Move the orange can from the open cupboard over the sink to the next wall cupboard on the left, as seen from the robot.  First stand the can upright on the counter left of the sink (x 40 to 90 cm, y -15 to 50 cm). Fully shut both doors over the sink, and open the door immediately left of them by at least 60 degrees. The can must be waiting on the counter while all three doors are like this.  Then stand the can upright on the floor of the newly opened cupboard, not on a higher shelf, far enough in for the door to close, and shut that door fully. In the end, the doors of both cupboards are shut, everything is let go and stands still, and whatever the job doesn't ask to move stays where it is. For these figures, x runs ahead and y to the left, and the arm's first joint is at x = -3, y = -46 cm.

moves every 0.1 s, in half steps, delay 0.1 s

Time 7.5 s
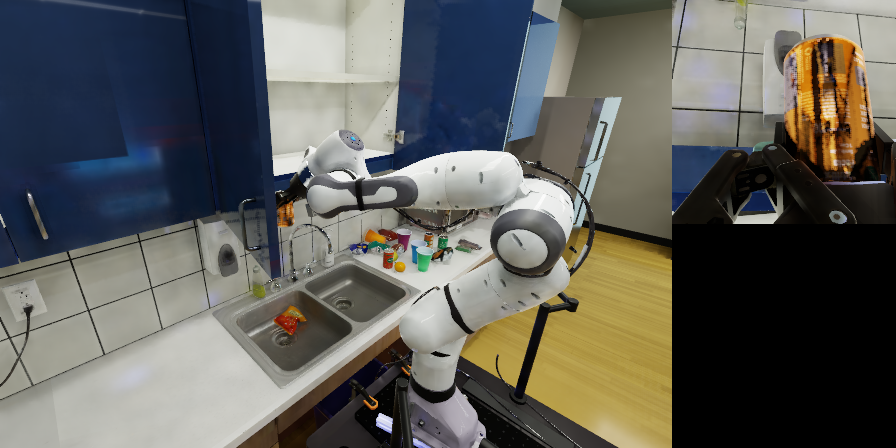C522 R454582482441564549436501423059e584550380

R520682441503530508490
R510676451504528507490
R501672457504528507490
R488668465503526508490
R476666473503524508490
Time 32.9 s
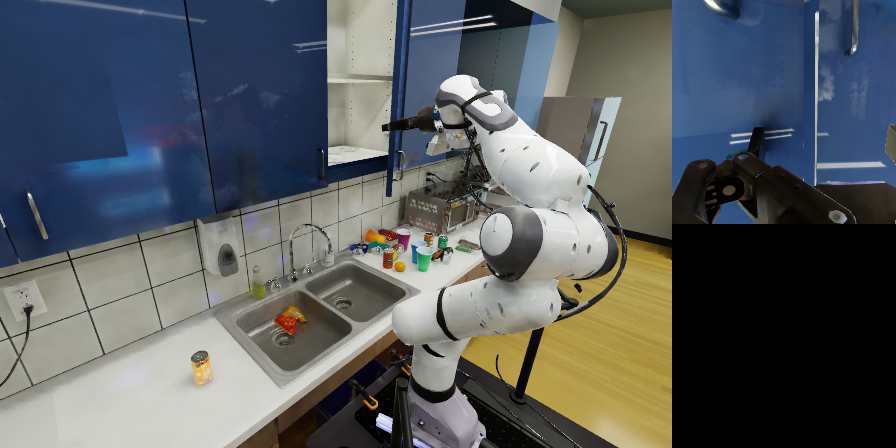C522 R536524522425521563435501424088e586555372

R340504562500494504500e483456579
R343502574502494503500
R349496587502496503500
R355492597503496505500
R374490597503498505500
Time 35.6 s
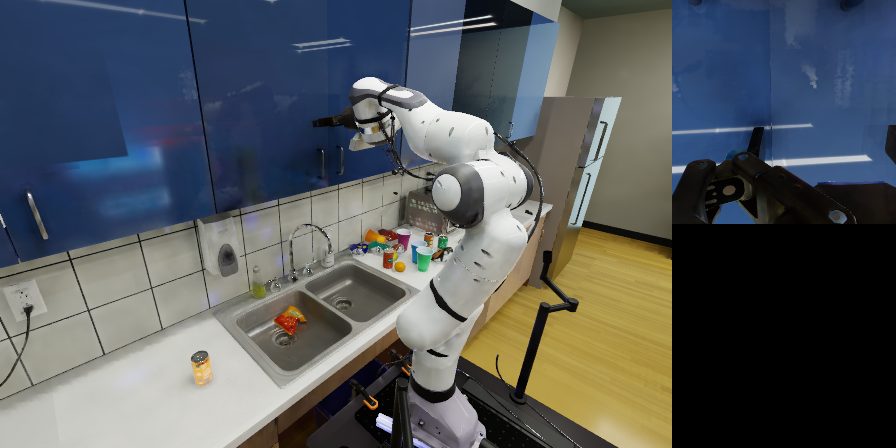C522 R481522545421517558441501419088e571542403

R421510328491494489500
R424524328491496489500
R428536335491500489500
R429546344491502489460
R426554351494504490460
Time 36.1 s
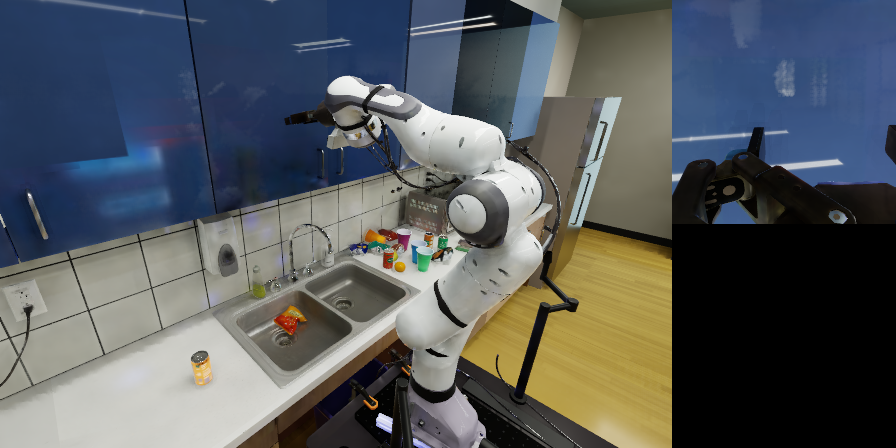C522 R461519516417520551447500415086e573544391

R421562358494506490460
R418568365496506490460
R415576374497508492468e488524439
R413578380497508492478e481522443
R410578386497508492487
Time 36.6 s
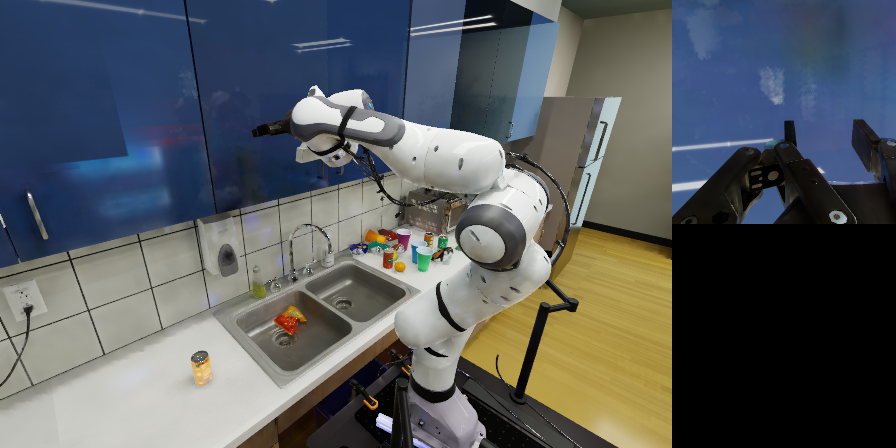C522 R440525487416523549450499413041e571547381

R408576390497508492500
R406570394497508492500
R402566396499508491500
R398560396499506491500
R393552397500504493500
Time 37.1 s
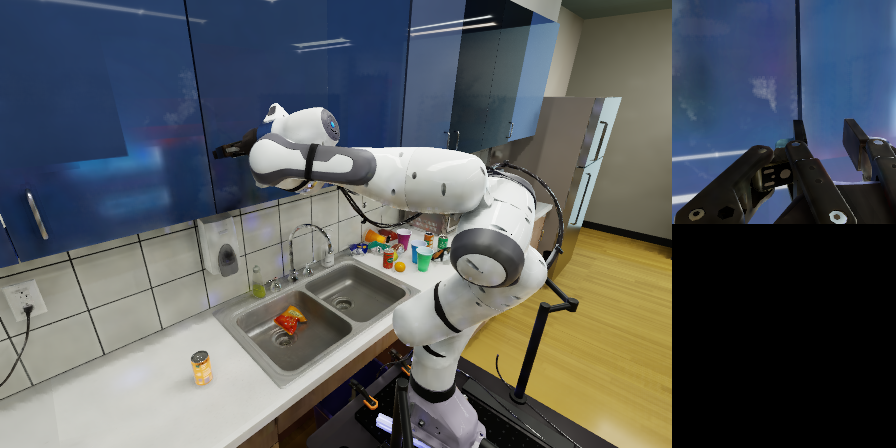C522 R419536463415526546452498413033e564550374

R387546398500504493500
R384542400499502491500
R380540402499502491500e416528475
R377542405498500489500
R374544404497500488500
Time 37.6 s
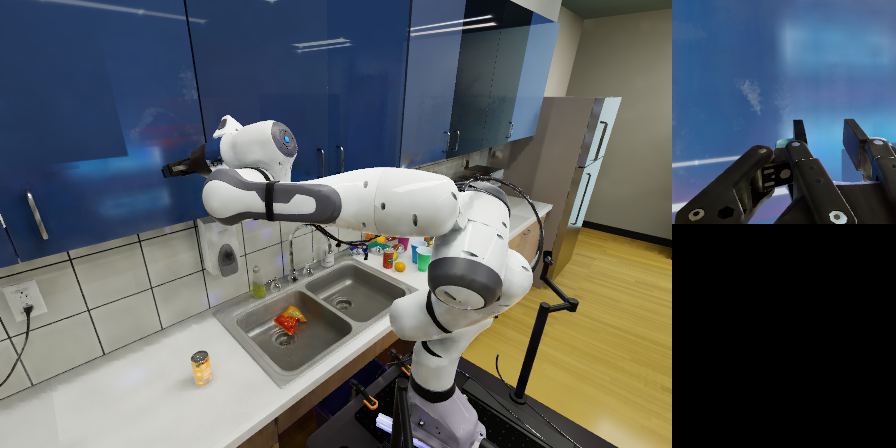C522 R396542438414527543455499410033e552554368

R371546406496500486500
R368546408498500485500
R366548409498500485500
R359554418498500485500
R354558428499500484500
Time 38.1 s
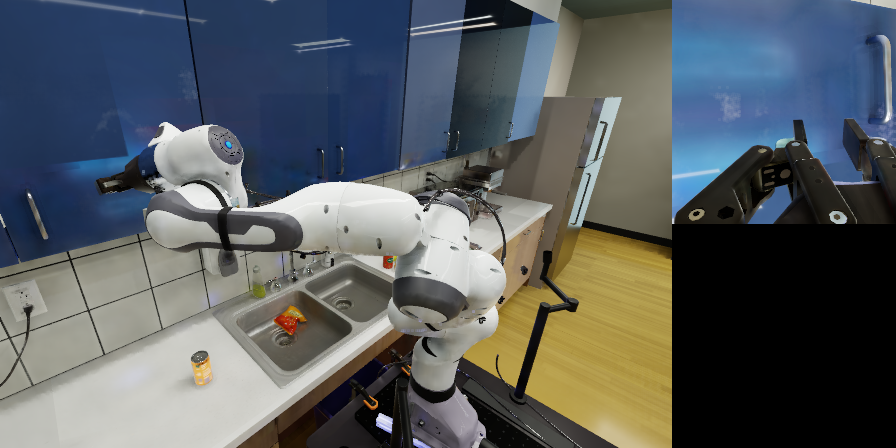C522 R373545415412532535463498407033e536559367

R358564454499504484500
R363568477500506486500
R382570503502508487500
R398572518503510489500
R414572532501510490500
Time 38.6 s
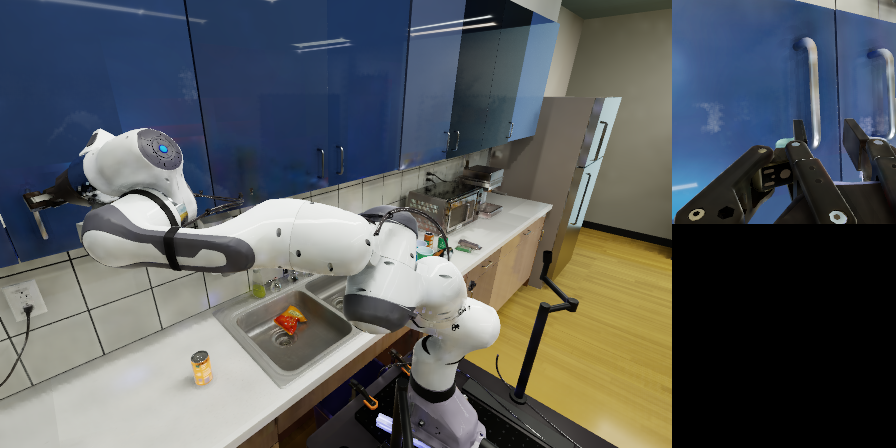C522 R351549401411535530467498405033e517567371

R424572538501510490500
R442568536499510491500
R460562534499510491500
R472560531498510489500
R480560529498510489500
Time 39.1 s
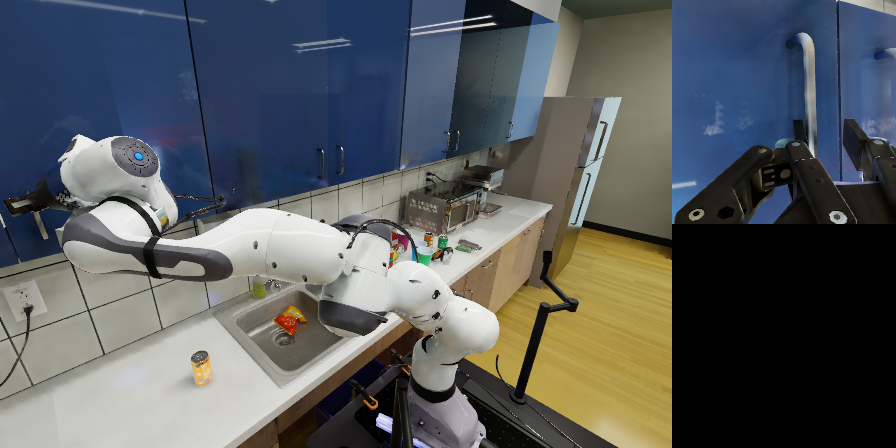C522 R342551402411535531467500406033e508573376

R482560528496510490500
R482562532496510490500
R484554531497508492500
R488536522500506496500
R495516510
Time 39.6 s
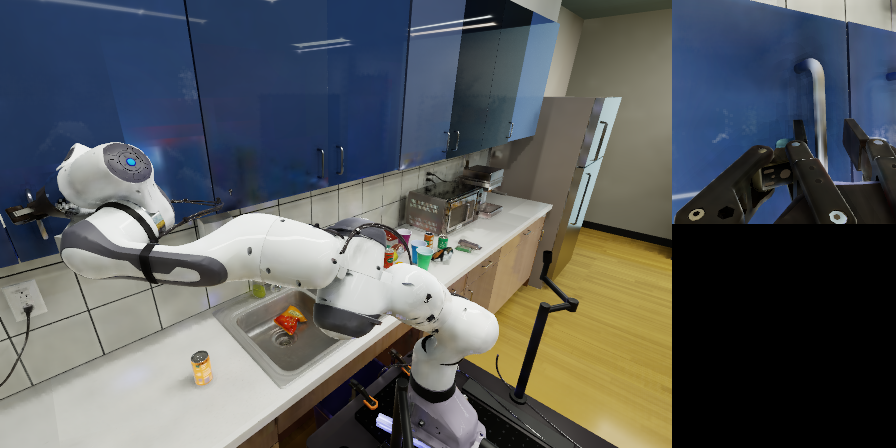C522 R340558405414539533464499407033e505575377

hold
R503494501
R506492501
R504494500
R506496501
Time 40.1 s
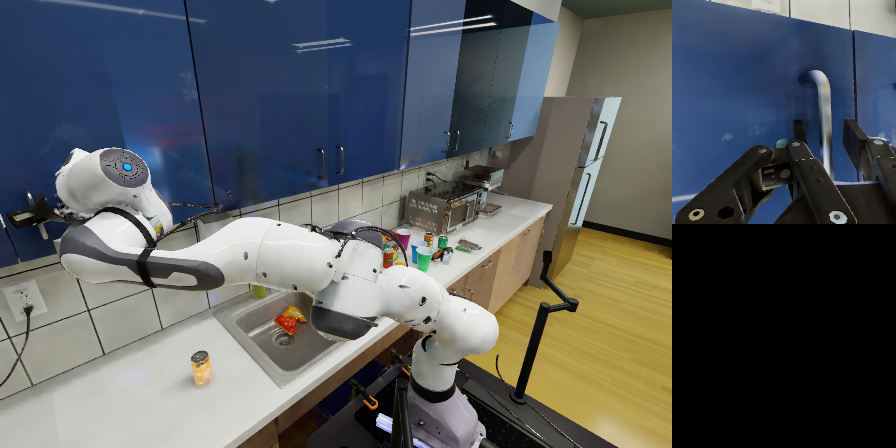C522 R339559406414539534463500407033e504576377

R506496501
R506496501
R506496501
R504498500
R504498500
R504500500
R504502500
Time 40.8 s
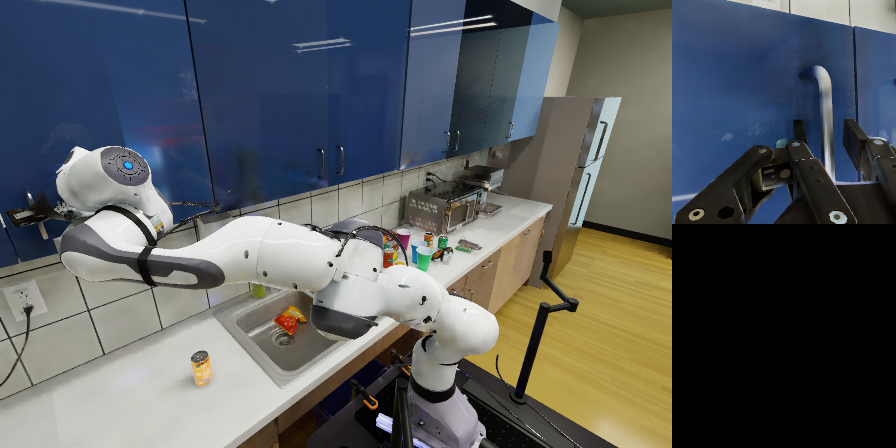C522 R340558406414539534463499407033e504576377

R503504498
R503504498
R503504501
R502504503
R502504503
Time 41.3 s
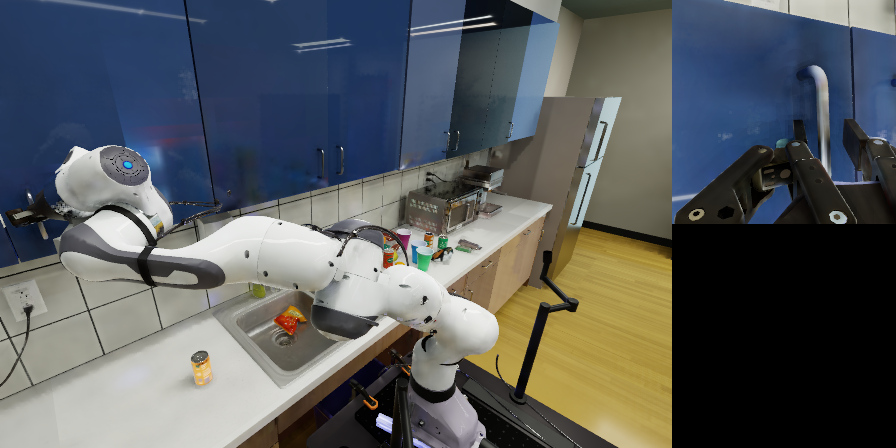C522 R340558406414539534463500407033e504576377

R502502503
hold
hold
hold
hold
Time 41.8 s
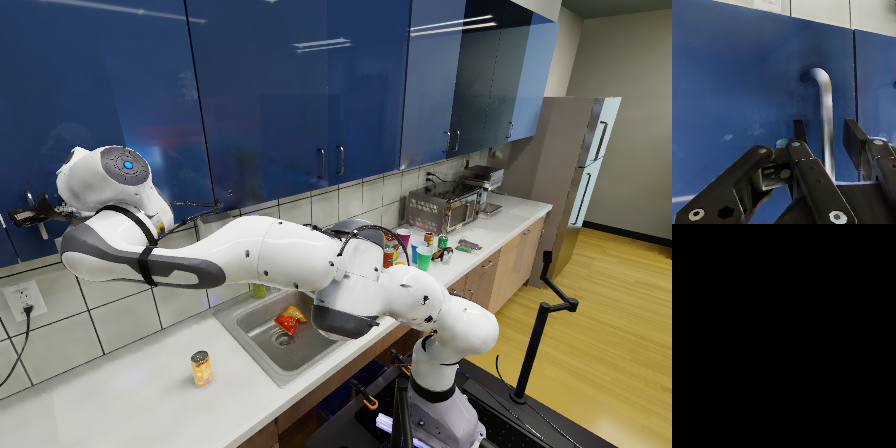C522 R340559406415539534463500407033e505576377

R500500500500500500466
R500500500500500500466
R500500500500500500470
R500500500500500500479
R500500500502500499489
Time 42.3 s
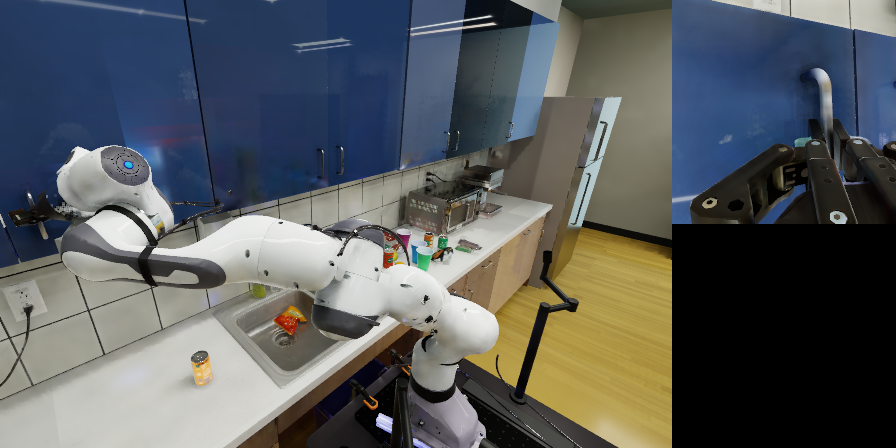C522 R340559406415539534463499407010e505575377

R498500501500500500490
R498500501500500500490
R498500501500500500490
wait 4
R520500483
R543500466
R584500438
R618500417500502500490
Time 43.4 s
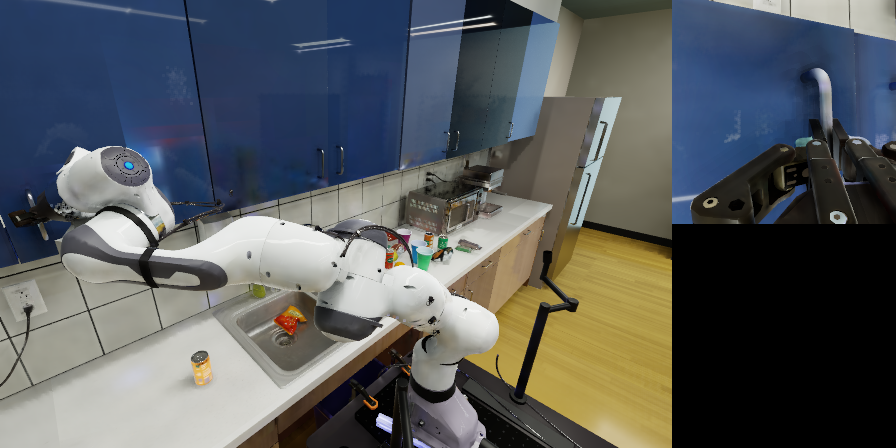C522 R342559404415539535463500407010e508574374

R648500408
R666498406497498502490
R676498419494494506490
R678498430494492506490
R681498446495490508490
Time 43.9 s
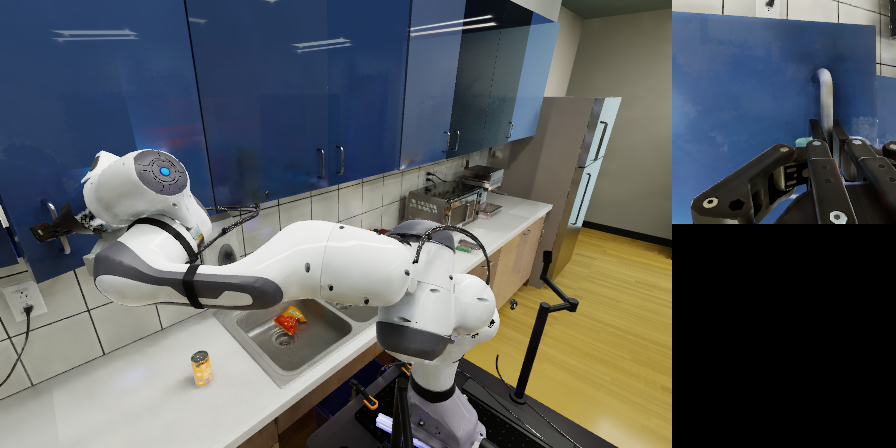C522 R369559388416541535462503407010e534568358

R683498457497488507490
R685496472497486507490
R685496484500484507490
R688496499500482507490
R691496511500482507490
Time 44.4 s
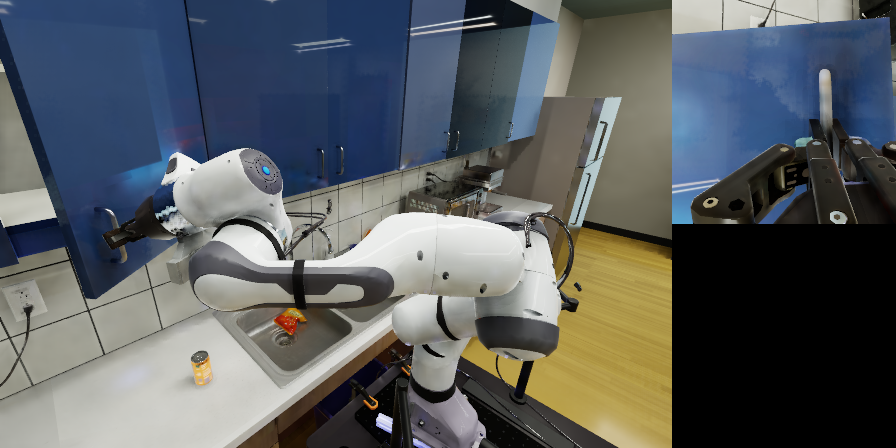C522 R401559381413542527471501404010e569563356

R693494526498480508490
R693494538498478508490
R694494554497476511490
R692494567496474509490
R688494583496472509490
